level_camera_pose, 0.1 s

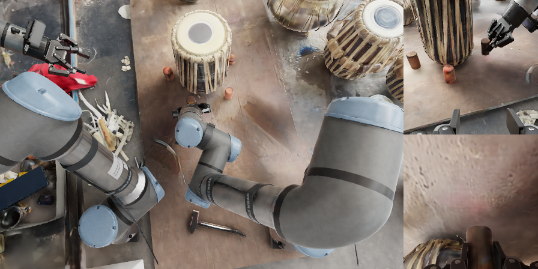R -49 921 358, -1 82 58, -99 8 -14, 32. L -404 776 456, 81 57 -10, -13 0 -99, 56. Camera 989, -1 97 26, 100 1 0
R488730340499582558401508486032 L399694364581557490487500401056

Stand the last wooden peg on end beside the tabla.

R485736343495574567400499494000 L399694364581558490487500401057
